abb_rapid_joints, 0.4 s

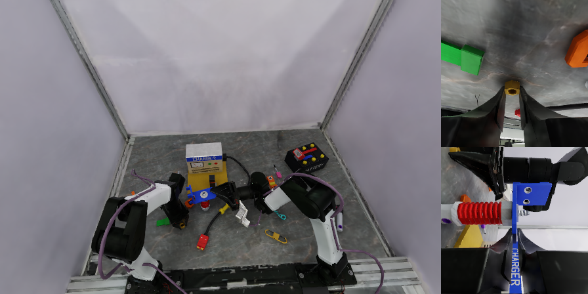R joints 36 123 49 72 -65 -94, 295 85 126, -20 98 0, -3 -1 100, 6. L joints -14 93 48 -46 -1 -47, 214 230 13, -2 1 -100, 55 -84 -2, 22. Camera -123 67 893, 65 -2 -76, -5 -100 -2
T_ROB_R: MoveAbsJ [36.5,123.3,48.9,72.1,-64.8,-94.0], vmax, fine, tool0;
T_ROB_R: g_MoveTo 6.0;
T_ROB_L: MoveAbsJ [-13.7,93.3,48.0,-46.1,-1.1,-47.2], vmax, fine, tool0;
T_ROB_L: g_MoveTo 21.9;

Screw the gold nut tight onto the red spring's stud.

T_ROB_R: g_MoveTo 0.0;
T_ROB_L: MoveAbsJ [-8.8,85.3,54.8,-61.0,-0.7,-42.1], vmax, fine, tool0;
T_ROB_L: g_MoveTo 0.0;
